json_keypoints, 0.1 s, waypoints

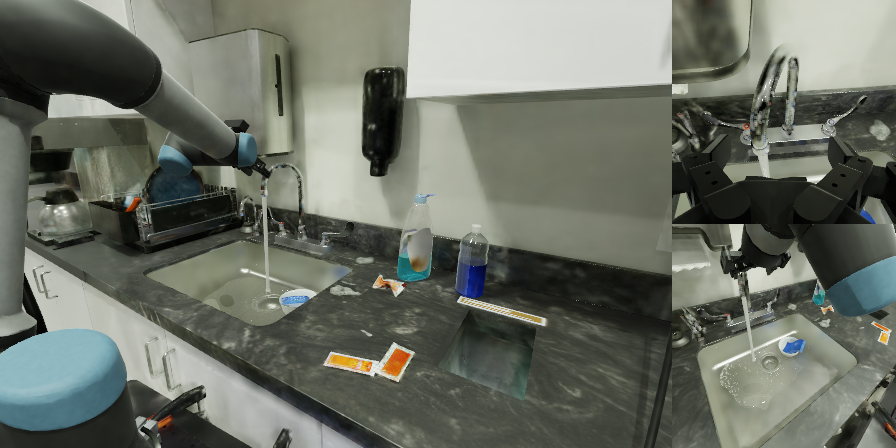R 640 331 273, 76 -11 -64, -14 -99 0, 85. Camera -90 -431 413, 80 53 -28, 55 -84 -1
{"arm": {"points": [549.3, 344.0, 350.2, 647.5, 383.2, 272.8, 633.2, 279.3, 273.1]}}

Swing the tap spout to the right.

{"arm": {"points": [562.4, 342.7, 339.8, 661.2, 381.7, 263.1, 646.3, 277.7, 263.0]}}
